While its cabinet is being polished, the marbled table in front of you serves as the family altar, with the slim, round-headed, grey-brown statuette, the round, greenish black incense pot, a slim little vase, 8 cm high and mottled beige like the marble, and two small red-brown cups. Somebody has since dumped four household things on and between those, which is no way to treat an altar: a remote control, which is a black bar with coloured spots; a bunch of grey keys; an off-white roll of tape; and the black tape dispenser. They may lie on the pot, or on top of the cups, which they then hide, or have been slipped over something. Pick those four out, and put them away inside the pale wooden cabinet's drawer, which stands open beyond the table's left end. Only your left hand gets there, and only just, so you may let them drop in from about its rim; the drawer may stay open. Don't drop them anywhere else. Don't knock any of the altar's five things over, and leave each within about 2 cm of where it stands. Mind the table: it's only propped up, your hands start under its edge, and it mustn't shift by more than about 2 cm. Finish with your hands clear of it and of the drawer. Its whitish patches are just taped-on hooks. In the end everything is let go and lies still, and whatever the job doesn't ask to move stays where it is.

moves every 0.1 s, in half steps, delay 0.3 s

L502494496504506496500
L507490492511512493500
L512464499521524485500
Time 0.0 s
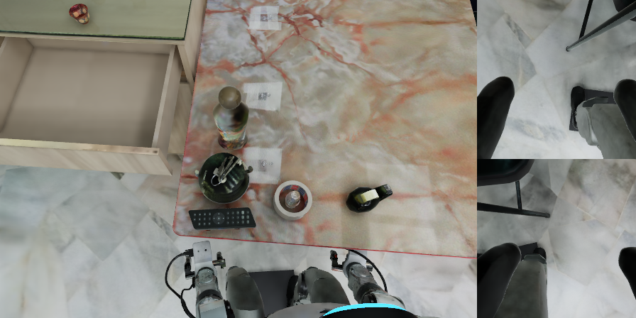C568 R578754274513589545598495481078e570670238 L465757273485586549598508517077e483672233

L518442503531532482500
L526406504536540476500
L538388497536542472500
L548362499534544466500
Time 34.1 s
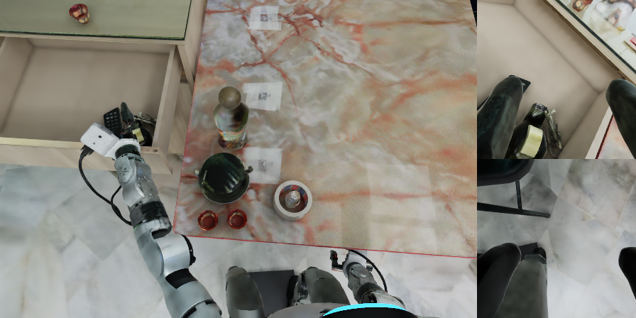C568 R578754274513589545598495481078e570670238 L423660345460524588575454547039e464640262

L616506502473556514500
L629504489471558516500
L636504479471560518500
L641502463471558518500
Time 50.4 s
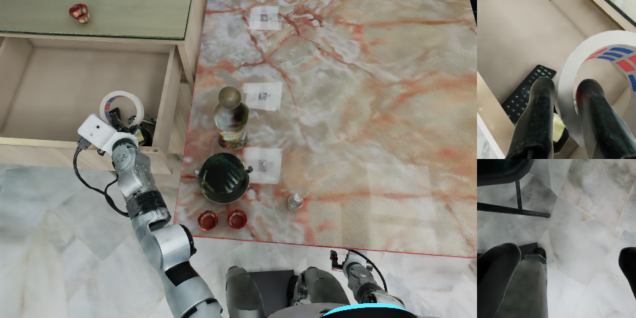C568 R578754274513589545598495481078e570670238 L418661341446540574566466567016e467633266

L492486499499500508525
L492488499499500508507
L492492497500500506500
L494496498
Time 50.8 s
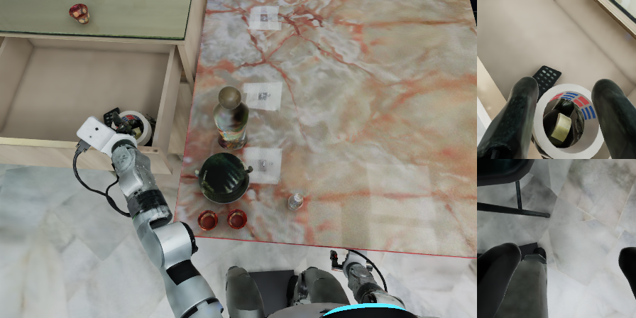C568 R578754274513589545598495481078e570670238 L417661340445539574566467567046e467632267

hold
hold
hold
hold
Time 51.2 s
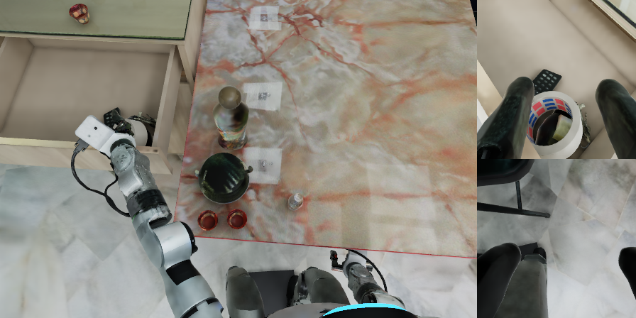C568 R578754274513589545598495481078e570670238 L417660340444538574567468567047e467632267

hold
L502498498500500502531
L506496498500502504531
L514488499502506506518
L524482502504508506500
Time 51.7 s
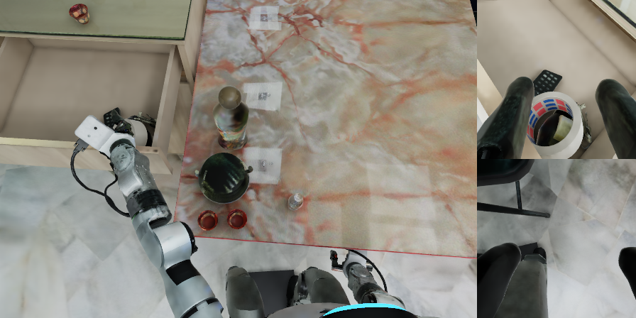C568 R578754274513589545598495481078e570670238 L416660340443538573567469568059e467633266

L531480490504508506500
L535478480506508506500
L546472465507510509500
L555466458509510509500
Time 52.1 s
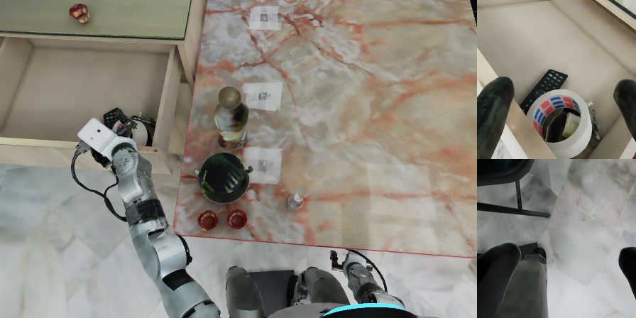C568 R578754274513589545598495481078e570670238 L418661338443537574570475567077e463641260

L564462440509510511500
L567458430511510513500
L565456426509510511500
L559454428511510511500
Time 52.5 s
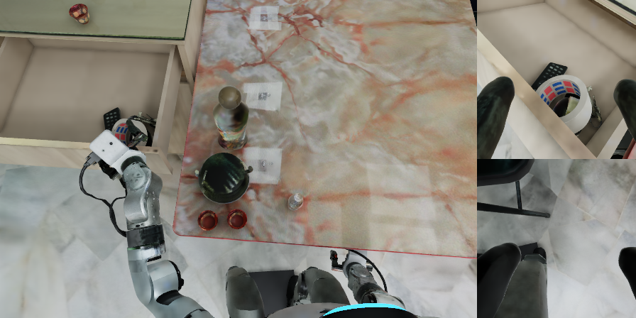C568 R578754274513589545598495481078e570670238 L425659329444532576575480563077e458649249

L542462443510506507500
L529470456508504505500
L512478475
L501488484
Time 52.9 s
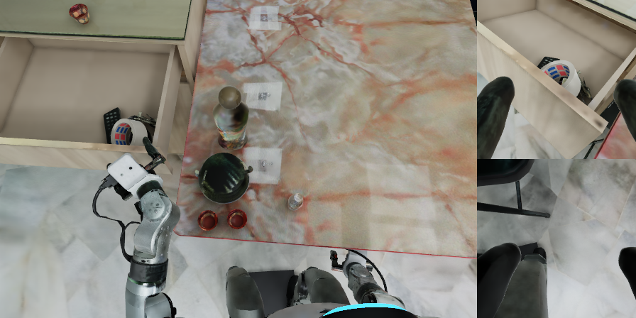C568 R578754274513589545598495481078e570670238 L436654317447526581580484557077e455653237

L493492491
L491496491
L491498491
L490498493
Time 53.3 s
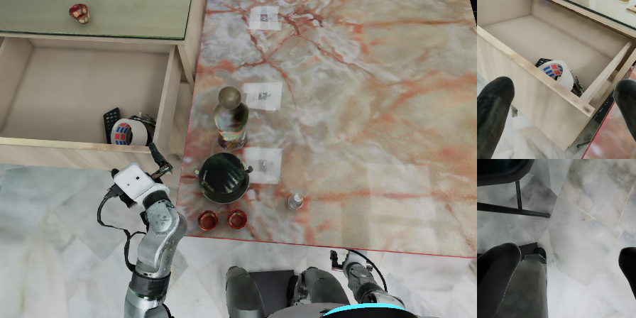C568 R578754274513589545598495481078e570670238 L439653315448524582582484556077e455654235

L492498495
L496498496
L498500498
hold
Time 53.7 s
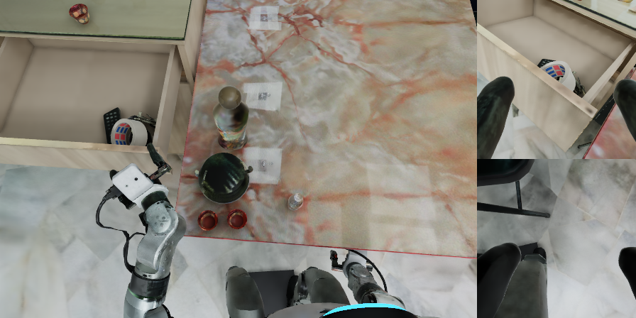C568 R578754274513589545598495481078e570670238 L437652314447524581580484557077e455654234

hold
hold
hold
hold
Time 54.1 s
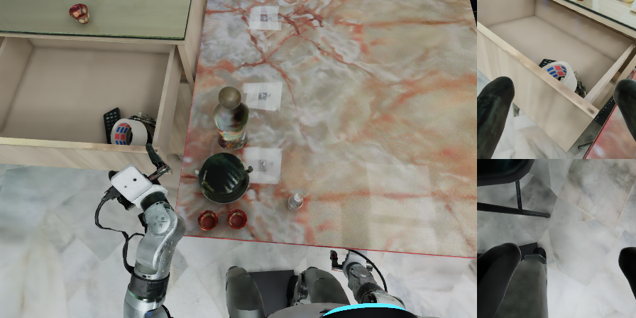C568 R578754274513589545598495481078e570670238 L437652314447524581580484557077e455654234

hold
hold
hold
hold
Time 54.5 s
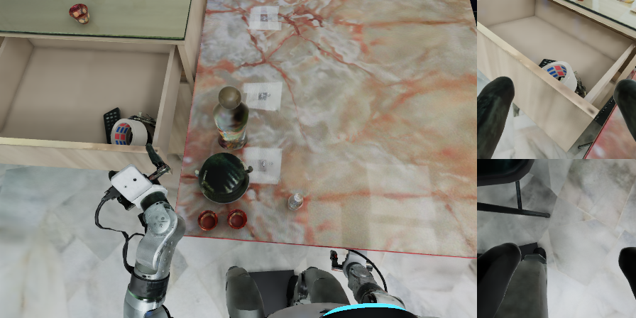C568 R578754274513589545598495481078e570670238 L437652314447524581580484557077e455654234

hold
hold
hold
hold
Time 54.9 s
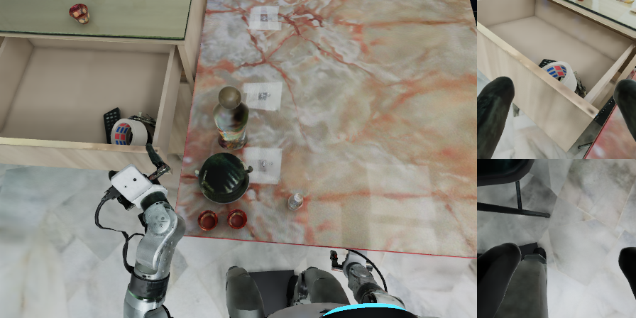C568 R578754274513589545598495481078e570670238 L437652314447524581580484557077e455654234

done
